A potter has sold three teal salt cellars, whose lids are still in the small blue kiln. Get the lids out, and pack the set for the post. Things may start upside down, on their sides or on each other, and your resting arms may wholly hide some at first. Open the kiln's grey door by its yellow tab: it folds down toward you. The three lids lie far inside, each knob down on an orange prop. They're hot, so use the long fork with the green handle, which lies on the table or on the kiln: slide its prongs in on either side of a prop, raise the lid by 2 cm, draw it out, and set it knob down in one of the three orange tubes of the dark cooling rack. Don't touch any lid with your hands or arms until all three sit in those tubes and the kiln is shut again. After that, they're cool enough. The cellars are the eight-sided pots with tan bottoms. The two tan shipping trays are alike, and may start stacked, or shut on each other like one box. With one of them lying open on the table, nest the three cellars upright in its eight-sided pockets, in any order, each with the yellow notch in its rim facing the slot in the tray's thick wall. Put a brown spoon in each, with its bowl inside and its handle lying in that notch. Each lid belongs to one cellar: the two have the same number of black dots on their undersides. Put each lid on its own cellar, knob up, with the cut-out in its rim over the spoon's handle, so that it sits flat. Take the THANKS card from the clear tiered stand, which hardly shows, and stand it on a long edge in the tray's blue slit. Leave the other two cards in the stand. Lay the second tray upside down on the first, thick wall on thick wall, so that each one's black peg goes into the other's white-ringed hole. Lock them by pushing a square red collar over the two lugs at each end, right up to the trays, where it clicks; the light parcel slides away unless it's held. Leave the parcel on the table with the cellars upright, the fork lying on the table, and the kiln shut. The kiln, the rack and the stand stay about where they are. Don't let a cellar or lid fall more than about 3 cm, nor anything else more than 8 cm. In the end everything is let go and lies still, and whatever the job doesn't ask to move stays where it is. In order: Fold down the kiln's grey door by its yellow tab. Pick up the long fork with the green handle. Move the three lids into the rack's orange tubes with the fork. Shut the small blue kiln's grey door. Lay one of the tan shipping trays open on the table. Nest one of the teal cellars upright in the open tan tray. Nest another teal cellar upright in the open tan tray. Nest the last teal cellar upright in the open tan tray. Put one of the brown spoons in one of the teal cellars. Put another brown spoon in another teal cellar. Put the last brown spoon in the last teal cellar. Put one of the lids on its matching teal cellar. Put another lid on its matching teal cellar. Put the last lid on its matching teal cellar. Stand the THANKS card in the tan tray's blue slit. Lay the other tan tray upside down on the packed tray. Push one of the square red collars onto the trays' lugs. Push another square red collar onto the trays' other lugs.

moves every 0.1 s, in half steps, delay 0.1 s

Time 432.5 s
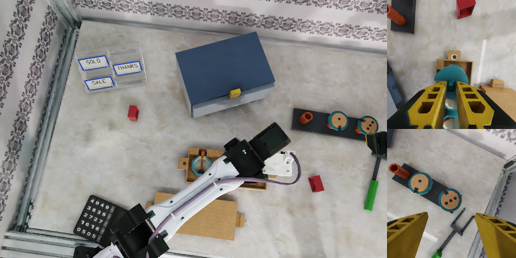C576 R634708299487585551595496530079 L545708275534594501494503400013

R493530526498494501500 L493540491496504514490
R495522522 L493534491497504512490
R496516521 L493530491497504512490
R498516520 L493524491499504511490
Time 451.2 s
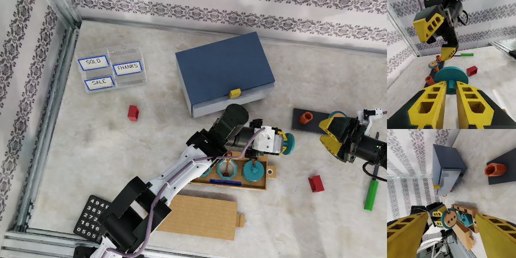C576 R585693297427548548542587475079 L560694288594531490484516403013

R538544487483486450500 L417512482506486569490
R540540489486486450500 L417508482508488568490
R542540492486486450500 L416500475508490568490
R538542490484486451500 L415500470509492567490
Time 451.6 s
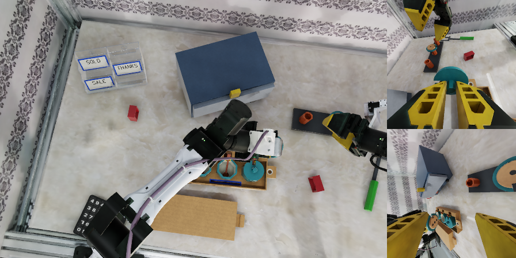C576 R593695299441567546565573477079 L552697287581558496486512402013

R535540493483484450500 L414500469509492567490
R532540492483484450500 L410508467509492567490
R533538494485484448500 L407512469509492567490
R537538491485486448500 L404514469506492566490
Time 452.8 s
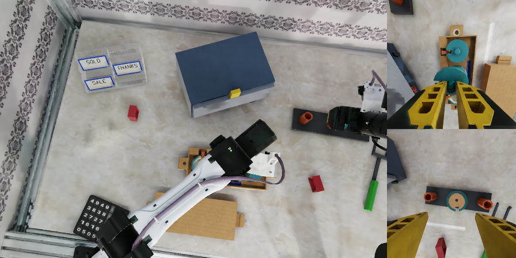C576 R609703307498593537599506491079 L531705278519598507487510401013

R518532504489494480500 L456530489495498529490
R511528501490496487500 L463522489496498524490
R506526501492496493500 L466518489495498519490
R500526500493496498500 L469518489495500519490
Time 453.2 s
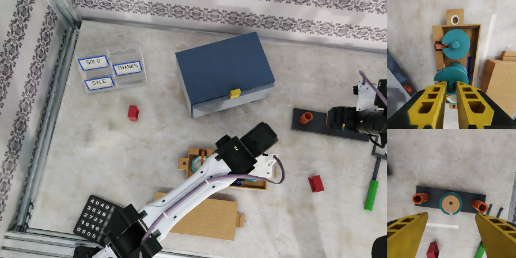C576 R611706308504594534600499492079 L529709278513599506488508401014

R497530500492496499500 L470522491492500519490
R496532501490498500500 L471524490492500519490
R494532499490498500500 L470520488494500518490
R496524498491498502500 L467512488494500518490
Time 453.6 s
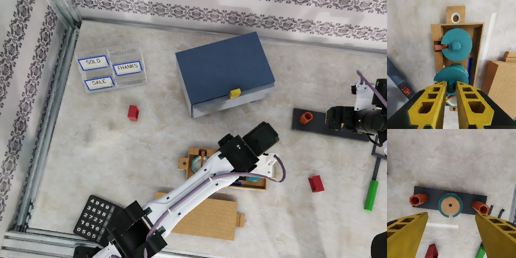C576 R610709309504594533600499492079 L530712278511599505487506401014

R496518495493498501500 L467508488495500517490
R498514494493498501500 L467506488495500517490
R498514494493498501500 L466508486495500517490
R498514494493498501500 L466508486495500517490
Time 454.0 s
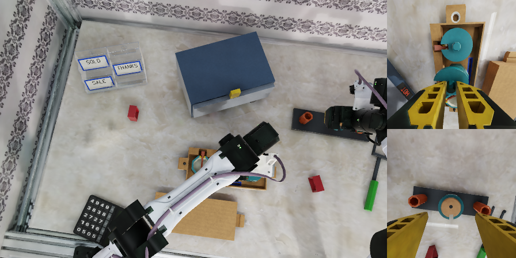C576 R610709309504594533600499493079 L530712278511599505487506401014

R497516492493498501500 L470506488496500514490
R497516490493498501500 L476506489496500511490
R497512490493498501500 L483504491496500508490
R497508490 L488504494
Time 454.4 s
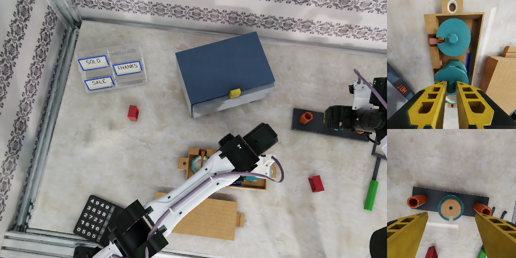C576 R610710310503595532600499493079 L527712277506600503487504401014

R497506490 L492504496
R498502494 L497502500
L499504498
hold
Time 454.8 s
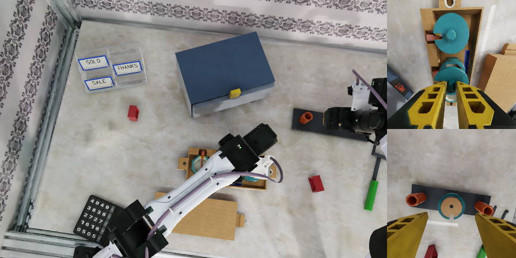C576 R610711309503595530600499494079 L526712276505600503487503401014

hold
hold
L500510500
L500516500500500503490
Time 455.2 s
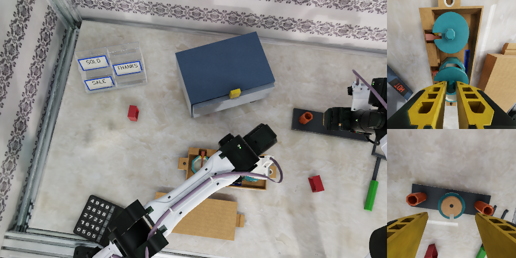C576 R610711309503595530600499494079 L526712276504600502487503401014

L501520502498500504490
L502522503
L505522503497500502490
L505518503
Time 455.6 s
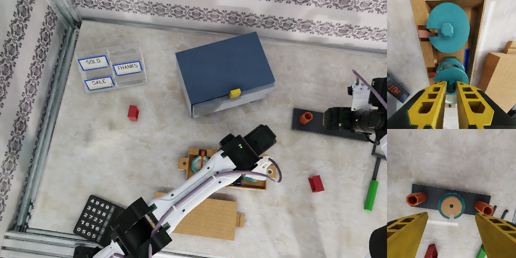C576 R610711309503595530600499494079 L525716276501600500487501401014

L507512505
L507510505500500500490
L507510505
L507514505500500500490
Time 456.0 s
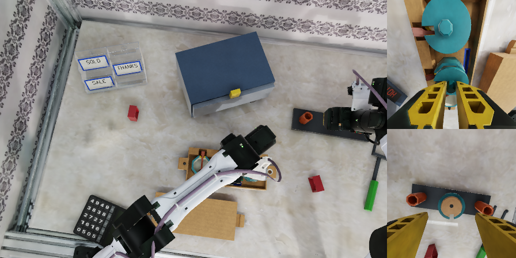C576 R610711309503595530600499494079 L525718276500600499487499401014

L508514507500500500490
L508512507
L508512507
L508512507
L508512507
L508512507
L508512507
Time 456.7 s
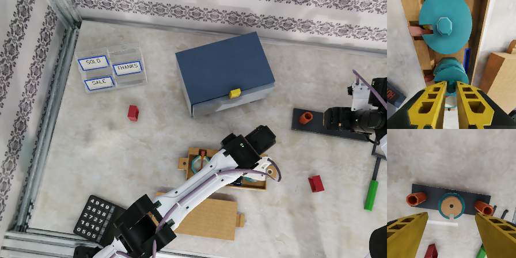C576 R610711309503595530600499494079 L525718276499600499487499401014

L508512507
L507510505
L507510505
L507510505
L507512505
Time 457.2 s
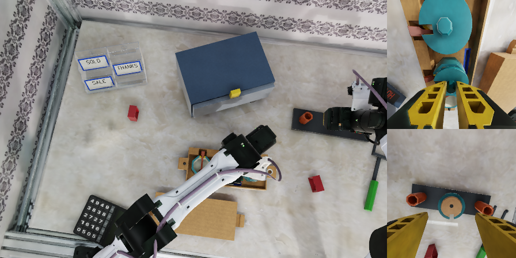C576 R610711309503595530600499494079 L525718276499600499487499401014

L505510503
L505510503
L505510503
L505510503
L505510503
L505510503
L505504503
L507498505502502496490
L509490505504502492490
L512484509504500486490
L507476509506500485490
L505470509506500482490
L505470509506500482490
L506470508506500485490
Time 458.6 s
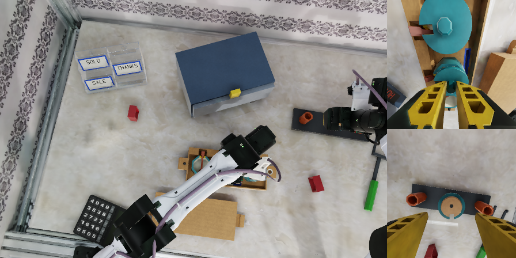C576 R610711309503595530600499494079 L525718276500600500487500401014

L507470505504502486490
L507472505504502486490
L506472508504502486490
L505472506504502486490
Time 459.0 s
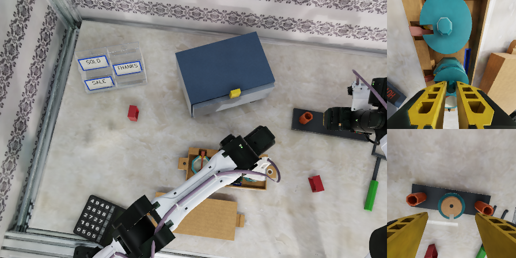C576 R610711309503595530600499494079 L525718276501600500487500401014

L507472505503502488490
L508472507503500490490
L505474503501500492490
L500476497
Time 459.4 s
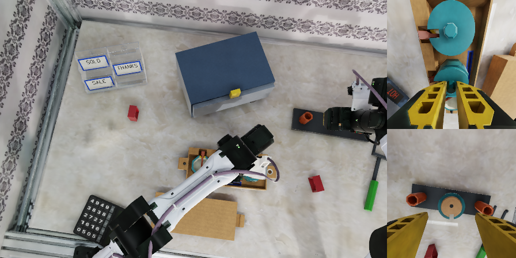C576 R610711309503595530600499494079 L526717277505600502487503401014

L502478496
L499488496
L498498497
L498502497
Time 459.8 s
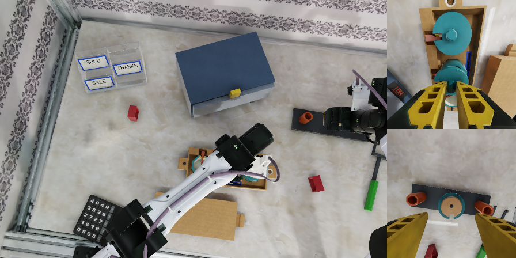C576 R610711309503595530600499494079 L526714277508600502487504401014

L498502497
L496502498
L498502497
hold
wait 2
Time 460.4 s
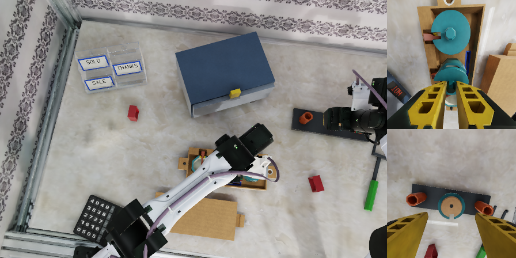C576 R610711309503595530600499494079 L526714277507600502487503401014

hold
hold
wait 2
L500506497501500507490
L502508493500502513490
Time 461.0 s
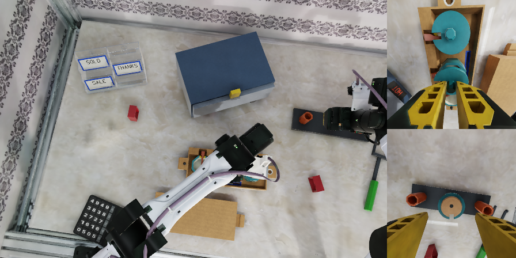C576 R610711309503595530600499494079 L526714277507600502487503401014

L499510496500502513490
L495522494500500513490
L490530490498500514490
L492530493500500513490
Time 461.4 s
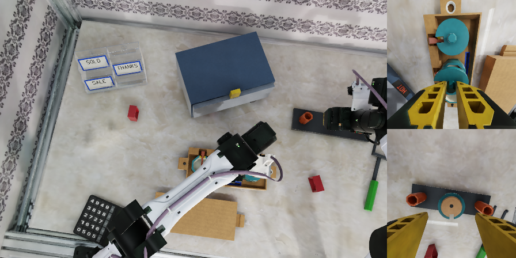C576 R610711309503595530600499494079 L527711277507600502486503401014

L493530495500500513490
L493530495500500513490
L495526497500500510490
L494514499502500506490
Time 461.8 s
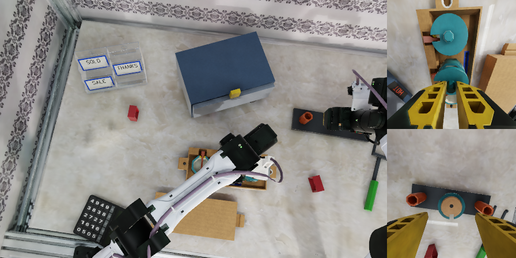C576 R610711309503595530600499494079 L527714276503600501485502401014

L496504501
L496502501
hold
hold
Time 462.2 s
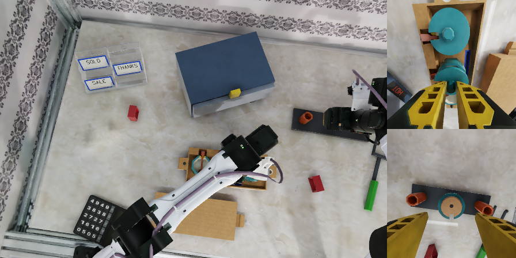C576 R610711309503595530600499494079 L526715276502600502486503401014

hold
hold
hold
L503498500
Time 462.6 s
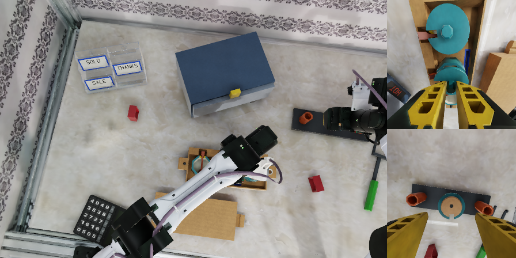C576 R610711309503595530600499494079 L526715276501600502486502401014

L503498500
L503496500
L504496502
L504496502
L504496502
L505498503499498498490
L505502506
L507506505
L508510507498500501490
L508514507
L508520507497500502490
L508524507
L508524507495500504490
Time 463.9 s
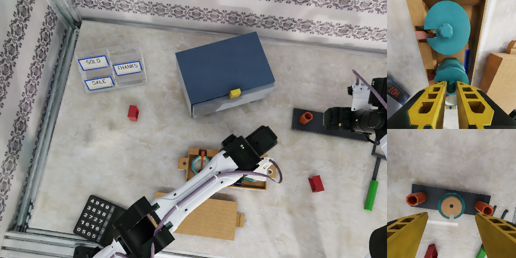C576 R610711309503595530600499494079 L525717276500600501486501401014

L508518507
L508512507
L505508506
L507506505
